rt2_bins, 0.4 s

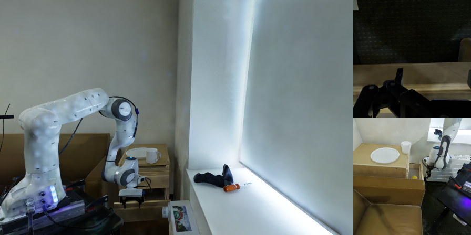R 447 18 131, 4 6 -100, -67 75 2, 83. Camera -209 -852 852, 78 61 -12, 61 -79 0

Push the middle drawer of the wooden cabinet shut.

0 154 153 123 142 113 127 0
